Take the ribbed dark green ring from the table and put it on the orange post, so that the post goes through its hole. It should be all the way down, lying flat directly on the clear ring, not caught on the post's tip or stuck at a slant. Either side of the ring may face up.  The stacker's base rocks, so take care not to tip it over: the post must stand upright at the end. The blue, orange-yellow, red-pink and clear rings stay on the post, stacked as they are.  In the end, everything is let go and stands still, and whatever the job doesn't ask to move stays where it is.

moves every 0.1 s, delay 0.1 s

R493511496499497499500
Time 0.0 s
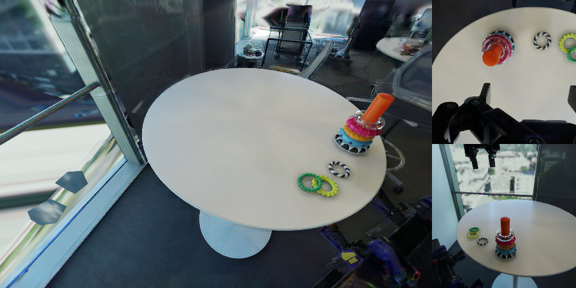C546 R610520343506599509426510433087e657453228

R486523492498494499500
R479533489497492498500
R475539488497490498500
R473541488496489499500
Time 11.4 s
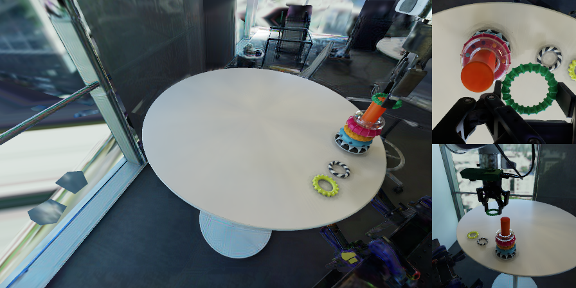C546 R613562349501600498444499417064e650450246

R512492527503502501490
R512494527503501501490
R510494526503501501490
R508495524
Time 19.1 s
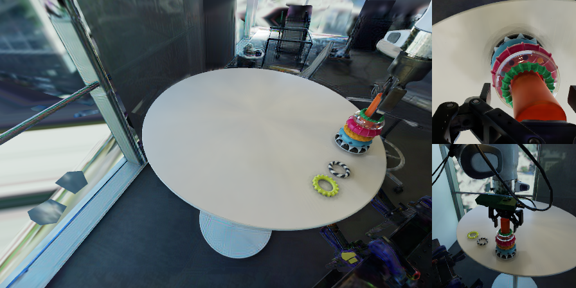C546 R623580360499600501441500419087e644451260

R501439498
R502434497
R503437497
R504458496
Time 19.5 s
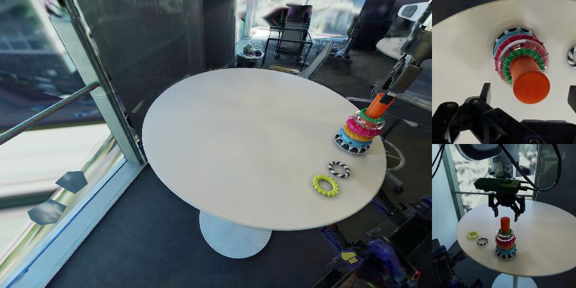C546 R622565361497600502441500419087e647450254

R504477496499499497500
R504492497499499496500
R504498498498499496500
R503499498498499496500
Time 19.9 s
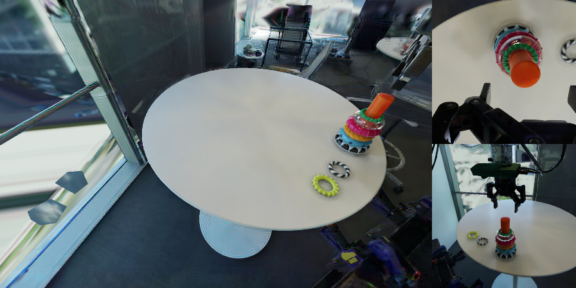C546 R622558361496600503441500419087e650450249

R503499498498499497500
R502498500499499497500
R502498501
R501499502
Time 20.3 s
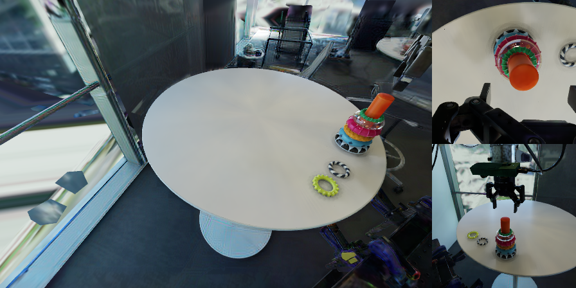C546 R622557360499600501442500419087e650450249

R501500501
R501501501
R502501501
R502501501
hold
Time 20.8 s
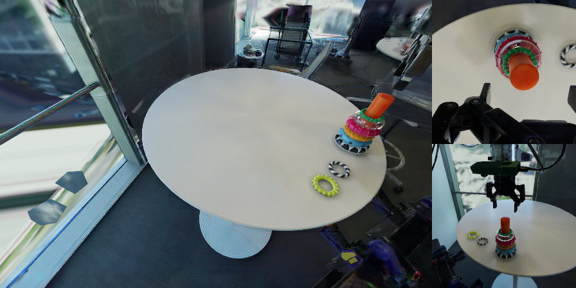C546 R623557360500600501442501419087e649450249

hold
hold
hold
hold
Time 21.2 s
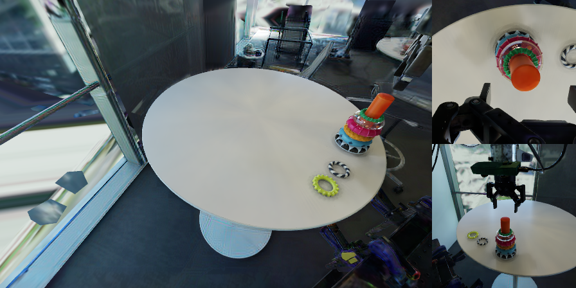C546 R623557360500600501442501419087e649450250

hold
hold
hold
hold
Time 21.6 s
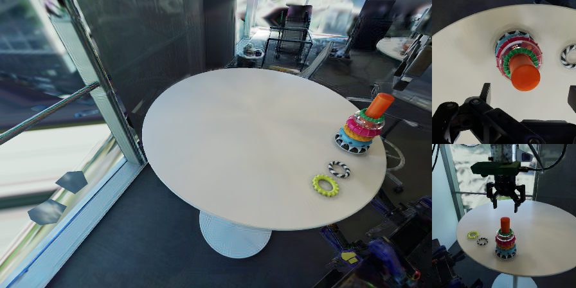C546 R623557360500600501442501419087e649450250

hold
hold
hold
hold
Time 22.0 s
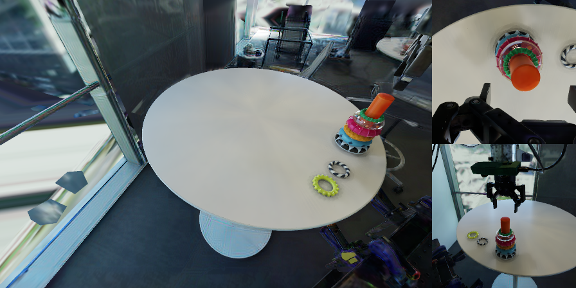C546 R623557360500600501442501419087e649450250

hold
hold
hold
hold
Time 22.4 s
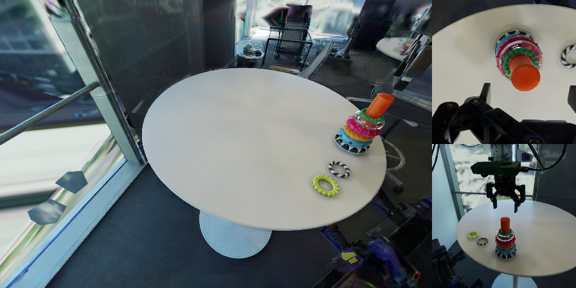C546 R623557360500600501442501419087e649450250

done
